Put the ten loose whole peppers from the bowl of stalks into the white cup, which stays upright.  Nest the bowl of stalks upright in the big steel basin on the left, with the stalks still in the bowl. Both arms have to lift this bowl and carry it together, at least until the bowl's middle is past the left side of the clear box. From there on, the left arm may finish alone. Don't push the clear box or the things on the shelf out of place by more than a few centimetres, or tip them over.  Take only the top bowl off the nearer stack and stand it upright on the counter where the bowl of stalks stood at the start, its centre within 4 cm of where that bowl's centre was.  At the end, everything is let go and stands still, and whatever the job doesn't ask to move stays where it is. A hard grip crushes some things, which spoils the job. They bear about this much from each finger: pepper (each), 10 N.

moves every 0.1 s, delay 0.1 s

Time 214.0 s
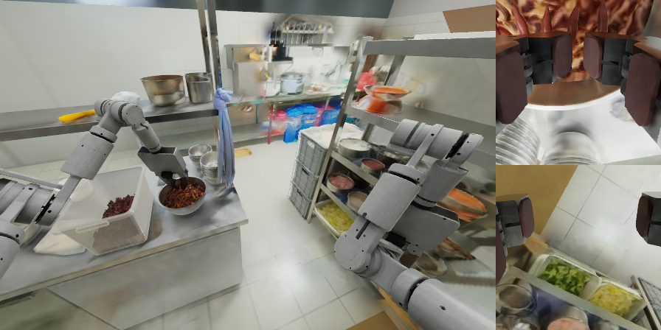C535 R616658326500600501425500567101e572613306 L415653414503595530400500509023e372586322 E500536

L501503500
L501503500
L500503500
L500503500
L501503500
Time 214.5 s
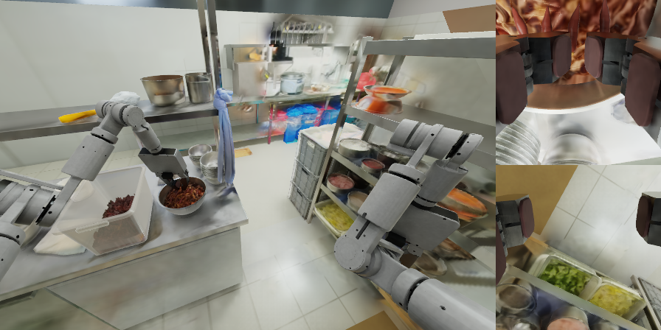C535 R616658326500600501425500567101e572613306 L415654414503595530400500510022e372587322 E500536

L501503500
L500503500
hold
L500502500
L500502500
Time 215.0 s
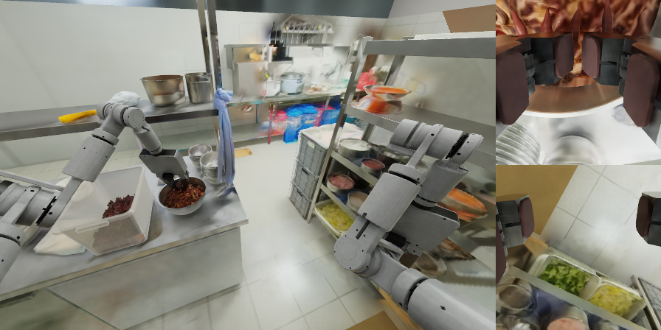C535 R616658326500600501425500567101e572613306 L415655414503595530400500510023e372588322 E500536

L499502500
L499502500
L499503500
L500502500
hold
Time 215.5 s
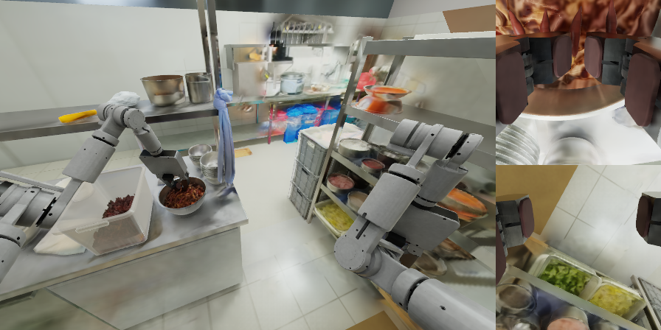C535 R616658326500600501425500567101e572613306 L415656414503595530400500510022e372588322 E500536

hold
hold
hold
hold
hold
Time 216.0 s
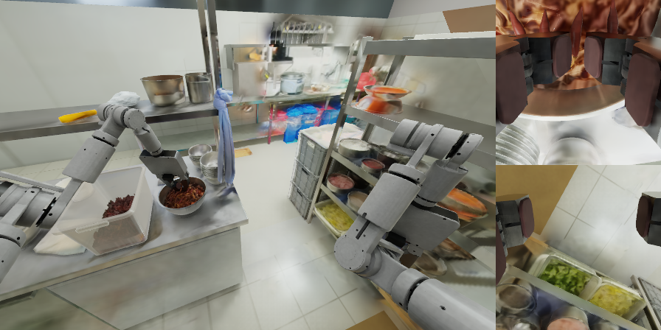C535 R616658326500600501425500567101e572613306 L415656414503595530400500510023e372588322 E500536

hold
hold
hold
hold
hold
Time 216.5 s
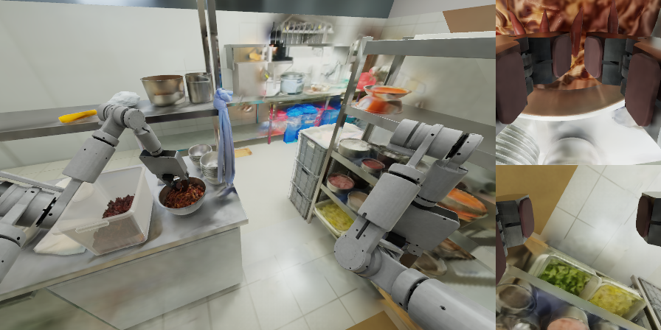C535 R616658326500600501425500567101e572613306 L415656414503595530400500510023e372588322 E500536

hold
L500501500
L500502500
L500503500
L500503500
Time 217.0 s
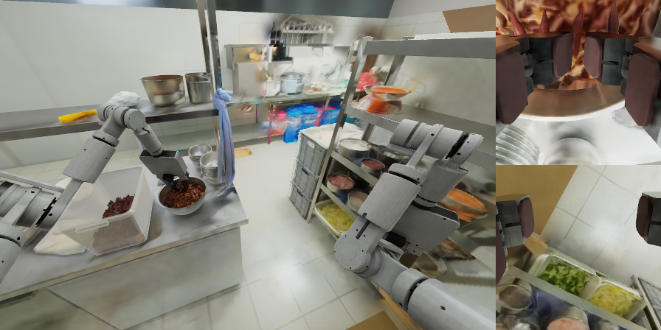C535 R616658326500600501425500567101e572613306 L415657414503595530400500510023e372588322 E500536

hold
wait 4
L500502500
L500503500
L500502500
hold
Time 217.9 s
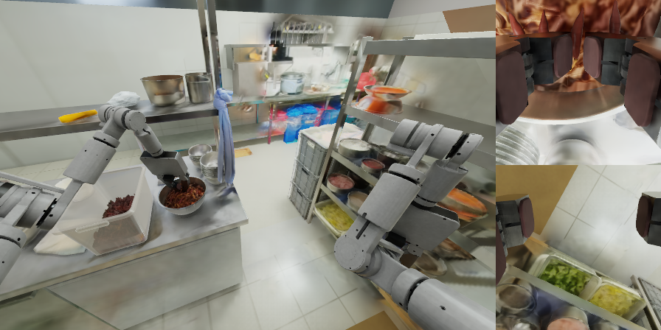C535 R616658326500600501425500567101e572613306 L415657414503595530400500510023e371589321 E500536

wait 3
L500499500
L500497500
L500499500
L500502500
L500504500500500500490
L500505500500500500491
L500506499
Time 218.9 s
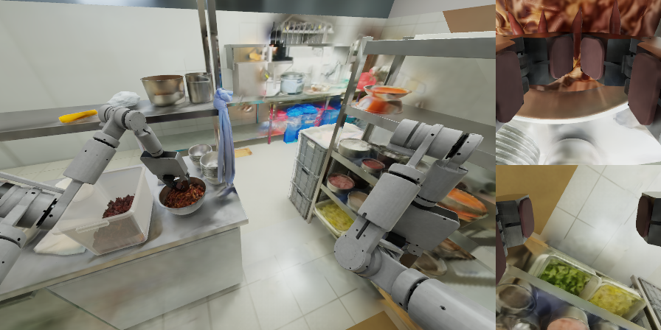C535 R616658326500600501425500567101e572613306 L415658414503595530401500510013e371589321 E500536

L500504500
L500502500
hold
L500499500
L500498500
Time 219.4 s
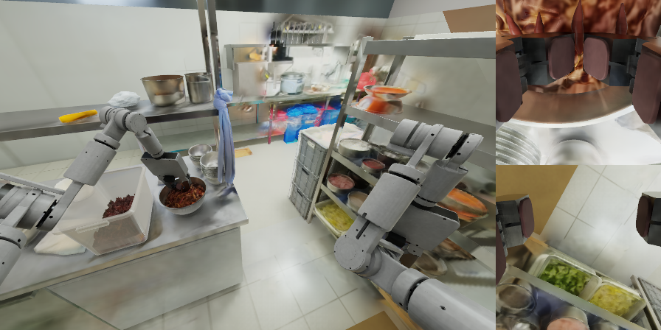C535 R616658326500600501425500567101e572613306 L416658415504595530401501511013e371590321 E500536

L500497500
L500495500
L500492500
L500489500
L500487502
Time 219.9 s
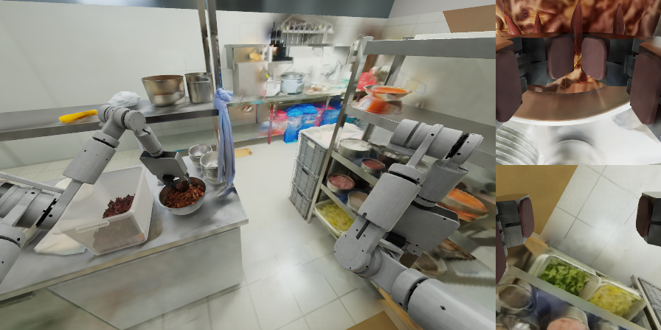C535 R616658326500600501425500567101e572613306 L415657414503595530400500510013e371589321 E500536

L501486503
L501486504
L501492503
L500498501
hold
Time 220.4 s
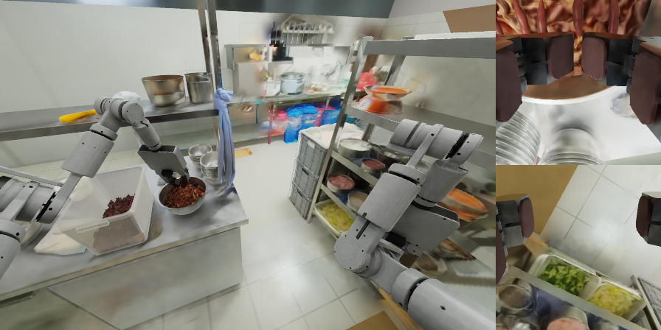C535 R616658326500600501425500567101e572613306 L415651416503595530400500510014e373585323 E500536

hold
hold
L500500500500500500507
hold
hold
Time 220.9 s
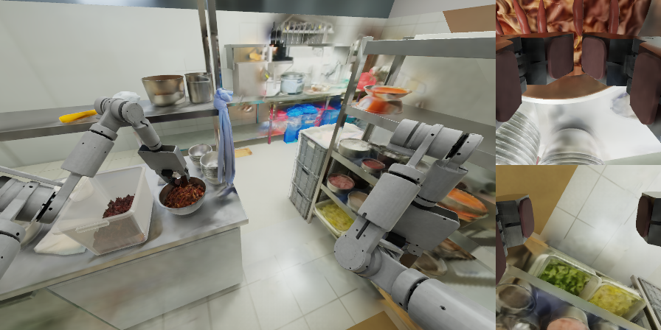C535 R616658326500600501425500567101e572613306 L415651416503595530400500510014e373585323 E500536

hold
hold
hold
hold
L500500500500500500507
hold
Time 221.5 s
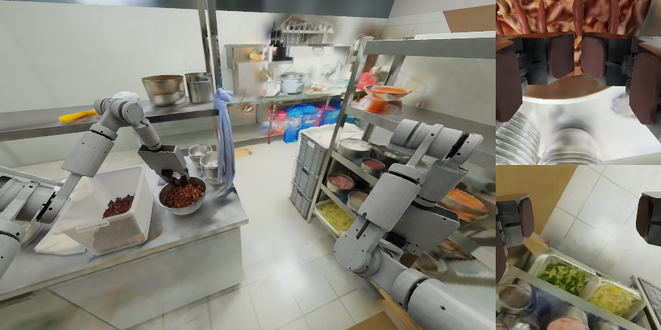C535 R616658326500600501425500567101e572613306 L415651416503595530400500510014e373585323 E500536

hold
hold
hold
hold
L500500500500500500507
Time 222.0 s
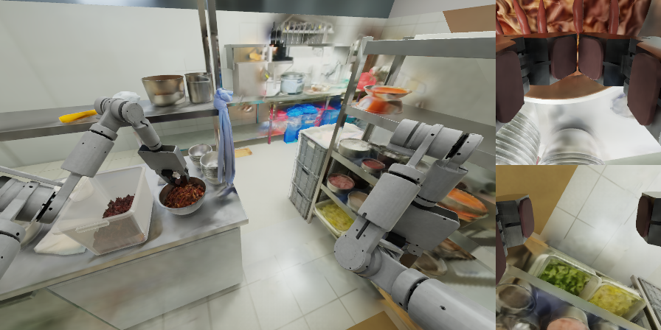C535 R616658326500600501425500567101e572613306 L415651416503595530400500510013e373585323 E500536

hold
hold
hold
hold
hold
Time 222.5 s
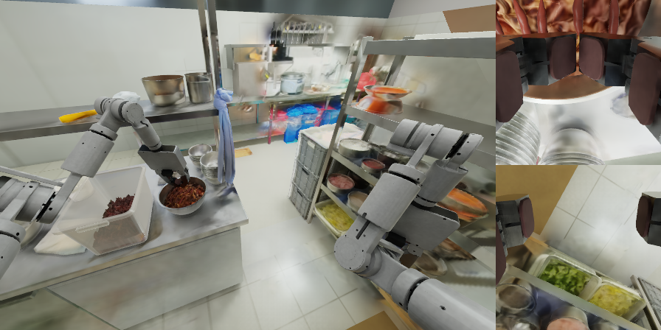C535 R616658326500600501425500567101e572613306 L415651416503595530400500510012e373585323 E500536

L500500500500500500506
hold
hold
hold
hold
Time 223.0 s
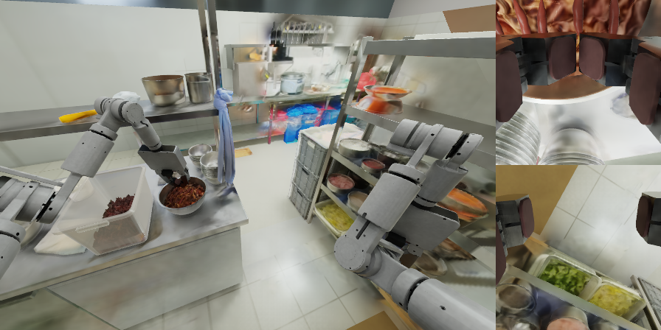C535 R616658326500600501425500567101e572613306 L415651416503595530400500510011e373585323 E500536

L500500500500500500507
hold
hold
hold
hold
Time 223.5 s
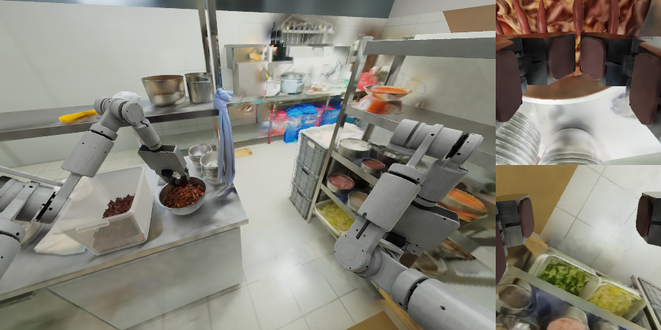C535 R616658326500600501425500567101e572613306 L415651416503595530400500510012e373585323 E500536

hold
L500500500500500500507
hold
hold
hold
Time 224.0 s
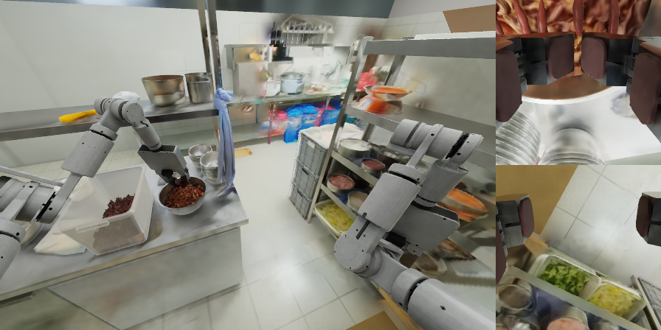C535 R616658326500600501425500567101e572613306 L415651416503595530400500510013e373585323 E500536

hold
hold
L500501500500500500507
hold
hold
